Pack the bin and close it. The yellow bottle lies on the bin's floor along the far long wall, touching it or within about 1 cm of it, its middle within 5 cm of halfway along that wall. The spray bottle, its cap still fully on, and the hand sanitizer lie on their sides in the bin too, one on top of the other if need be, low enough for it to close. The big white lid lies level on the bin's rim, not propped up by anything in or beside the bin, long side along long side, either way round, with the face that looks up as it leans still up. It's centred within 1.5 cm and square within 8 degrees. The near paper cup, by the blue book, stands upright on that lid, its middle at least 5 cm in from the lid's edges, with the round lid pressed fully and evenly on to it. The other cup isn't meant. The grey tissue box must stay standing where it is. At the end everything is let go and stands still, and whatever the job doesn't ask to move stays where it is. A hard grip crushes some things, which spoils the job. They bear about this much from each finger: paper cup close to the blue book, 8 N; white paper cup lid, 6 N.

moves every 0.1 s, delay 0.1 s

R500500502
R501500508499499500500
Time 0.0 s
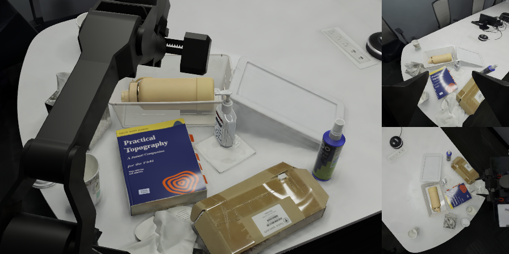C547 R488627406516565574598501478086

R501503517498499500500
R501505526497498500500
R502509534495497500500
R502512540494496500500
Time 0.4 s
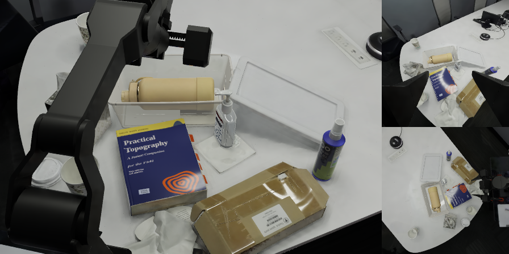C547 R489629414515568572598500480086

R502518545494496500500
R501525549493496500500
R501531552493495500500
R500538553492495500500
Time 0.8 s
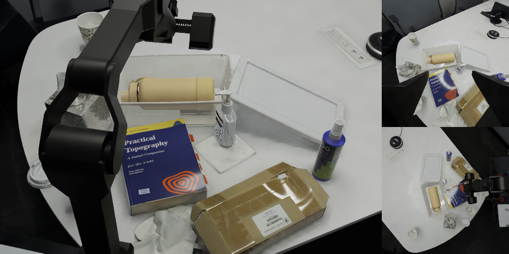C547 R490639431511575565599498485086

R499546552492495500500
R499552550492495500500
R498556546492495501500
R496558541493495501500
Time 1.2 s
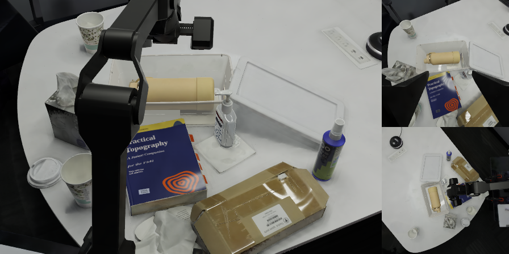C547 R490659451506582556600498493086

R495559535493495500500
R495558530494496500500
R495554524495496501500
R495548518495496501500
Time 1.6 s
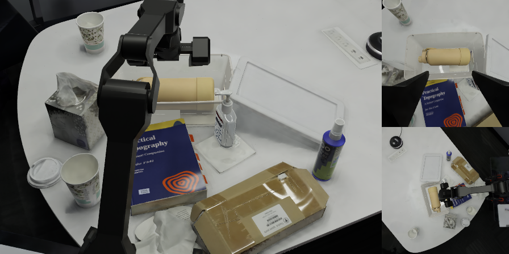C547 R489684463502588548600498499086

R496540513496497500500
R496530509498498500500
R497517505
R499505503
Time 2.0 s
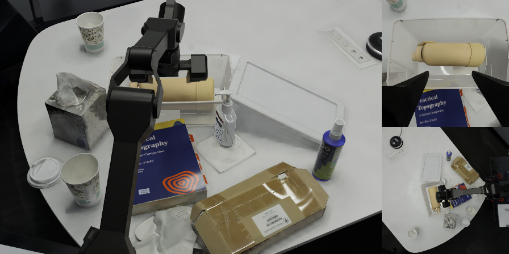C547 R487699467500590543600499503086

hold
hold
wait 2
R500505502
R500512502
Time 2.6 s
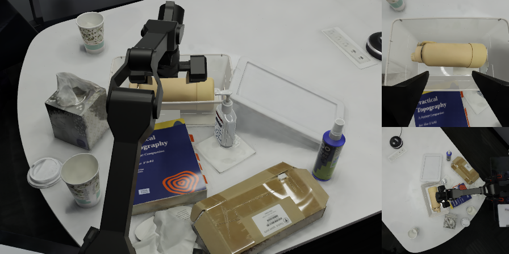C547 R487700468500590543600499503086

R500515502
R500516502
R500514503
R500515502
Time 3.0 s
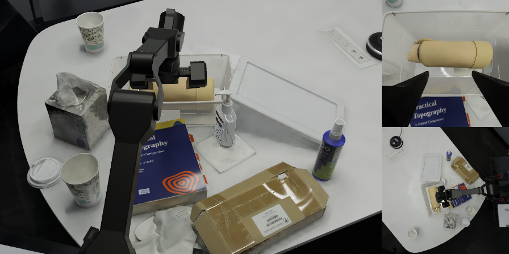C547 R487706468500590544600499503086

R500514502
R500515503
R500516502
R500515502
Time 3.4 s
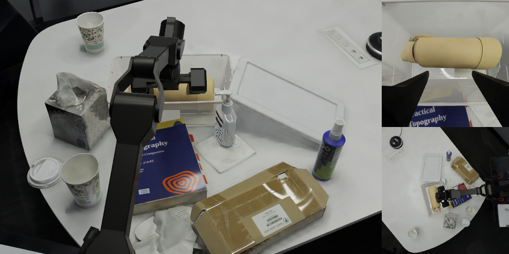C547 R487712469500590543600499503086

R500514502499500500500
R500514502
R500510506501500501500
R500505509503500501500
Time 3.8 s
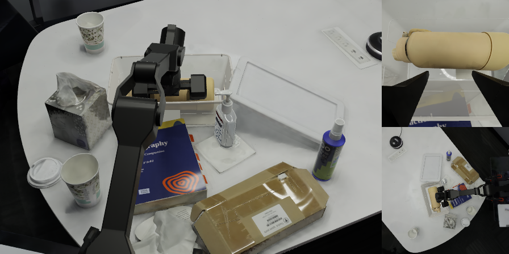C547 R487717470500590543600499503086

R500504510504500500500
R499504510505500500500
R499506510505500500500
R499508509504500500500
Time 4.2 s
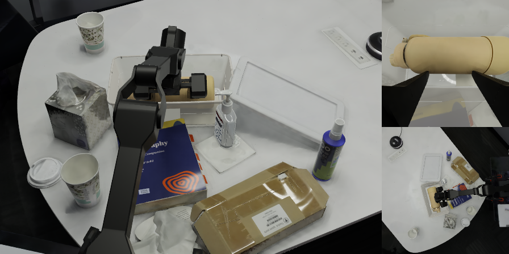C547 R487718474499588548600499503086

R498507508504500501500
R499506508504500501500
R499507508504500500500
R499507508504500500500
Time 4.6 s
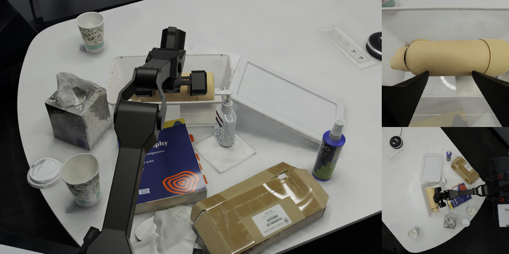C547 R488717478499583555600499503086

R498507503
R499507499
R499502494497500501500
R499498491496500501500
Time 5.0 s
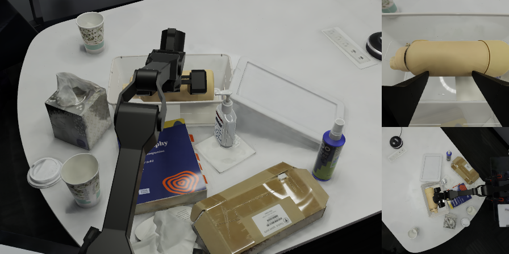C547 R488718481500581559600498503086

R498495490495500500500
R500489493497500500500
R501486495498500500500
R500487494
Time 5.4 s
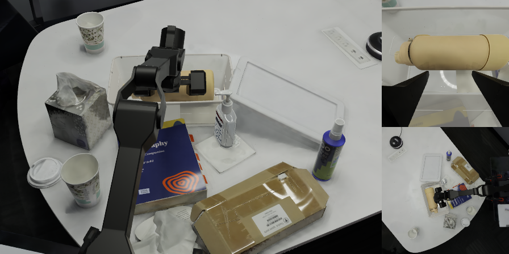C547 R487716477499584554600500503086

R500488494
R500488495
R500487497501500500494
R500486497502500500494
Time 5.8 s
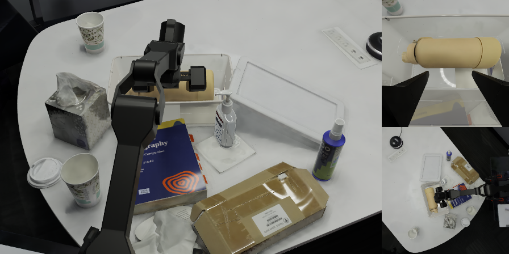C547 R487711475499585553600500503084

R500486497503500500494
R500486498504500500500
R500486498504500500492
R500487497503500500500
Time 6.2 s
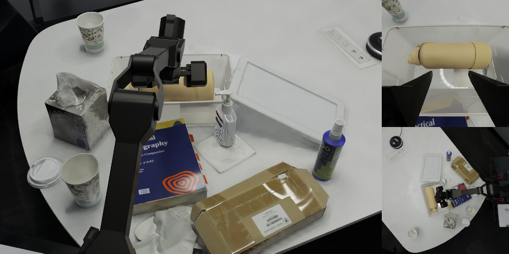C547 R487705475499582557600500503072

R499486498503500500495
R500486498503500500500
R500486498504500500495
R500487497504500500500
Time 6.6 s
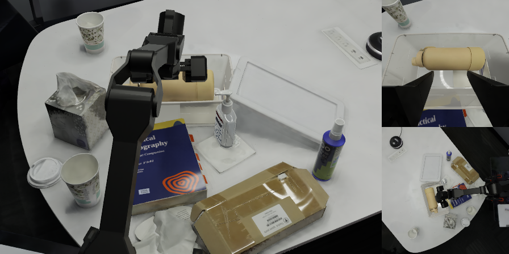C547 R487700474499580560600499503066

R500487498504500500490
R500486498503500500494
R499486498503499501500
R500486498504500501506
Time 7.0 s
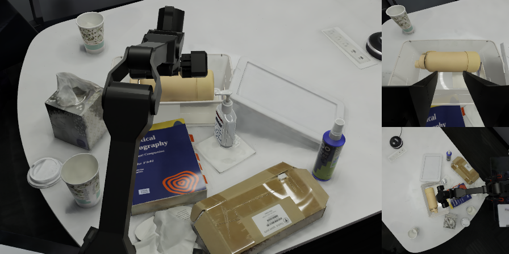C547 R487694473499577564600499503053

R500492498
R500497499
hold
hold
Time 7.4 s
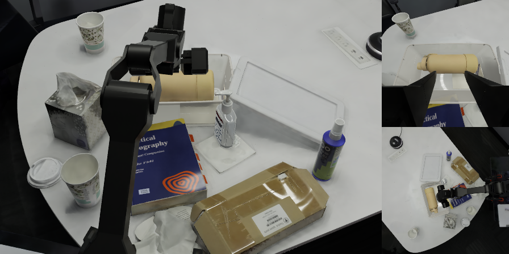C547 R487691473498574567600500503056

hold
R509499498500502500500
R532495493502507499500
R564491482505514499500
R592487468507521499500
R609483453509526498500
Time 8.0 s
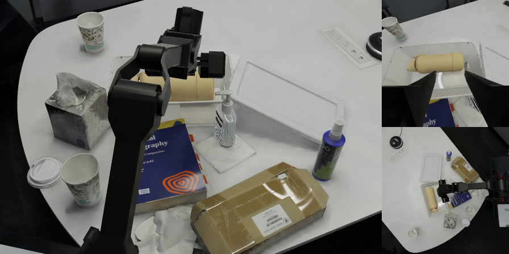C547 R504689468507572569600499490056

R614483436510529497500
R609482422510530496500
R598483413510530496500
R581484411509527495500
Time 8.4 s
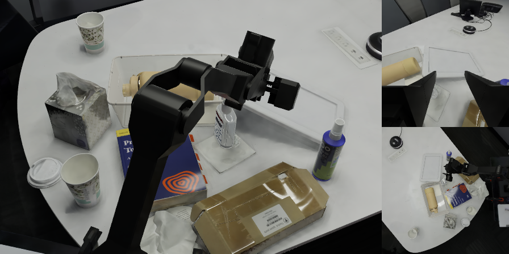C547 R548681442539561569587498452056

R561488418507523495500
R542490434506518496500
R523494460504511498500
R508498484502504499500
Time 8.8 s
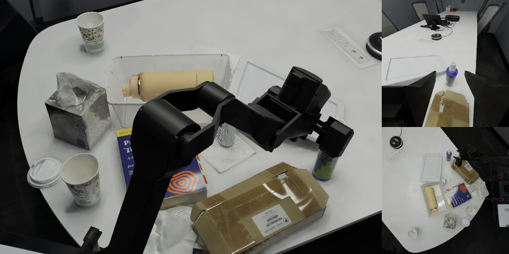C547 R570676412563551559569499428056

R501500497
hold
hold
hold
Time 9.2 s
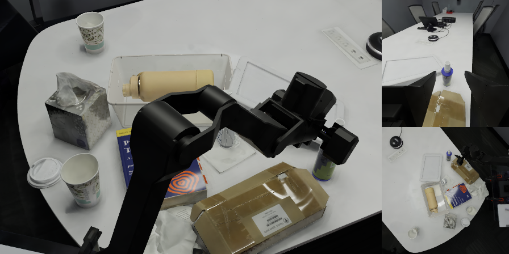C547 R572676410564550558567500426056

hold
R502505503
R505509505
R506512506
R506512506
R506511506
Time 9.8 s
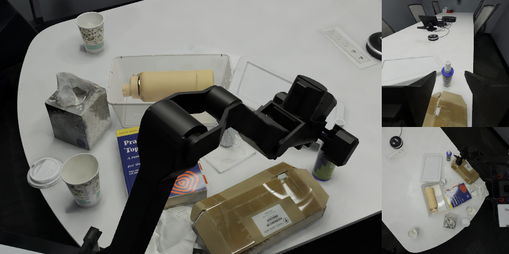C547 R573679411564550558567500426056

R507511506
R506512507
R507512506
R506512506
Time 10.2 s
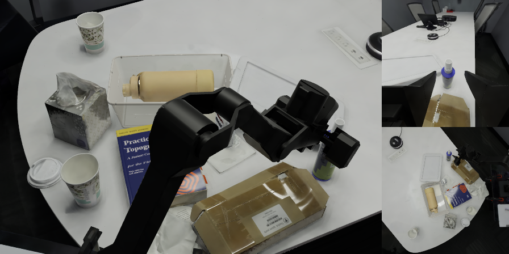C547 R575684414564550558568500426056

R506512506
R506512506
R507511505
R507511505
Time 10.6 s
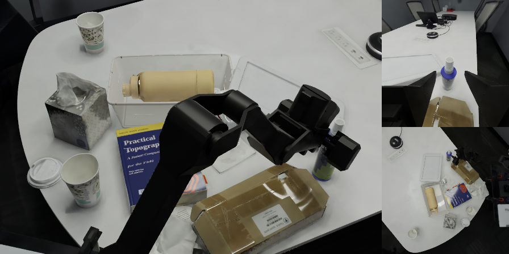C547 R577688416564550558568500426056

R506512506
R507512506
R507511507
R508510507
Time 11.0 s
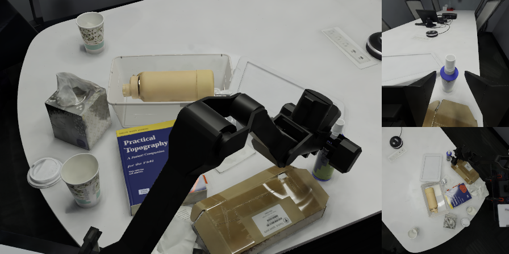C547 R580694418564550558568500426056

R509509507
R509508508
R508508508
R508505508
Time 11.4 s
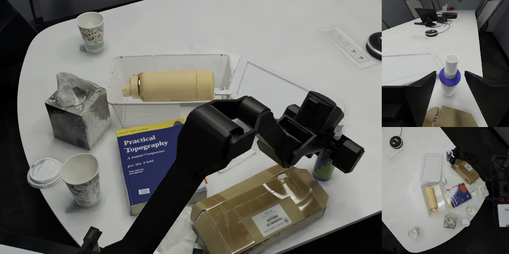C547 R583697421564550558568500426056

R507505507
R505503503
R502502501
R500501500500500500460
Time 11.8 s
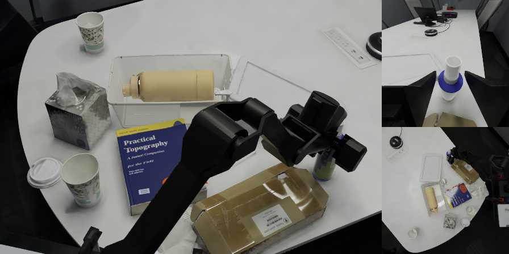C547 R586699423564550558568500426056

R500500500500500500460
R500501499500500500460
R500502499500500501476
R499501500500500501477
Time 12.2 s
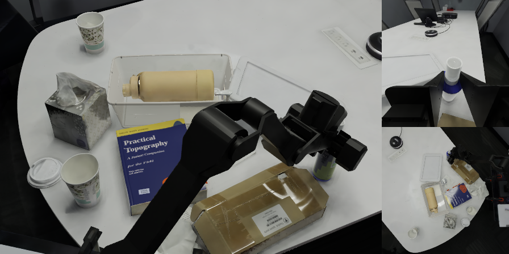C547 R586699424564550559568500426024

R500501500500501500477
hold
R500496499
R500491499
R499488500
R500485500
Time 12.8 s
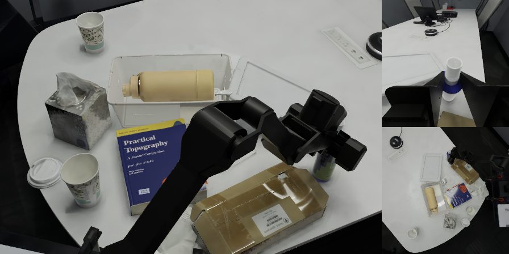C547 R585698423563551558568500426024

R501483501500500501490
R501482501500500503490
R500482501500501505490
R500483501500501506490
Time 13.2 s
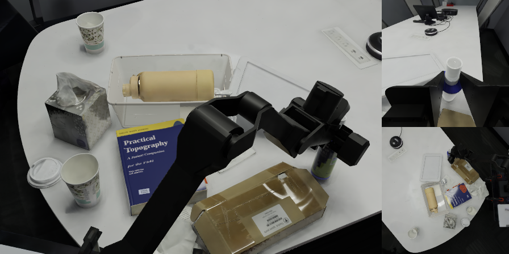C547 R585695423562554557567500426024

R501482501501501506490
R500482502500501507490
R501482501500502507490
R501483501500502507490
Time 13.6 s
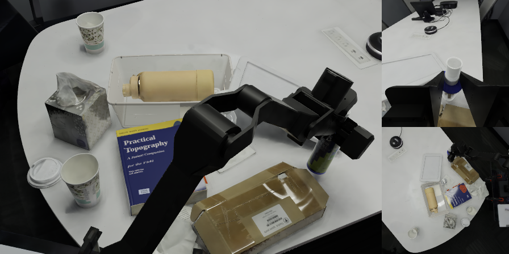C547 R585690423558560555566506425024

R501488501501501504490
R501491502
R501495501
R501496501
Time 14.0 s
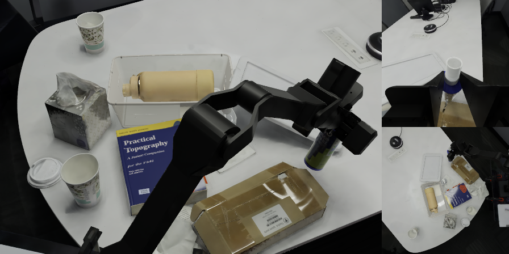C547 R585686423554565554564510424024

R501495501
R501496501
R501497501
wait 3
R493488510503499500490
R473459535510498503490
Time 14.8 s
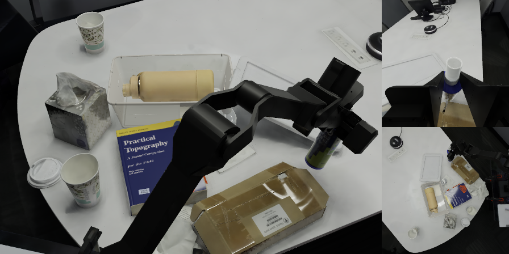C547 R585685423555564554564511424024

R446423561518495507490
R420399573524493511490
R407393565524492513490
R412408546520492514490
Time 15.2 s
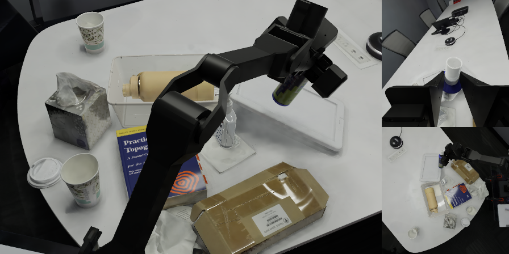C547 R563654448545553572565535433024

R440440524513495510490
R476475507506498504490
R497498500
R503504499
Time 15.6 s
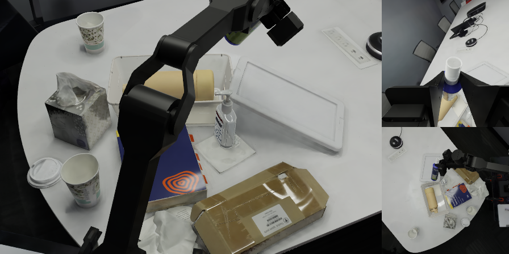C547 R543633458536544582564553444024

hold
hold
hold
R494509505498499503490
R478533518494498510490
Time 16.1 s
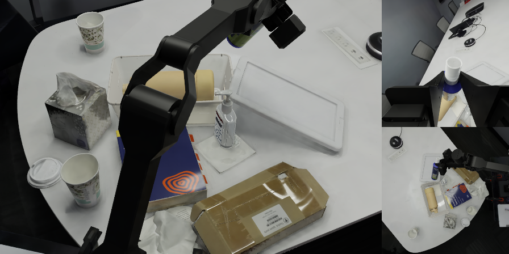C547 R543634458536545582563552443024

R456564532488496519490
R434590538483496525490
R419603533478497527490
R413605522476498526490
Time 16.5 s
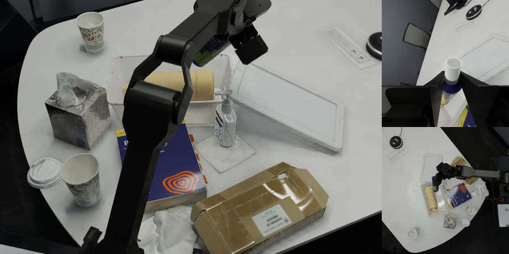C547 R523661469519566573552556435024

R417595509477500522490
R432575500480501515490
R458547497487501509490
R484518498495500503490
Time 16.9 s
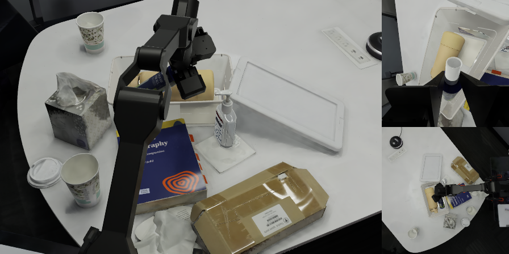C547 R492695471499587550537546420024

R499502500
R502499500
hold
hold
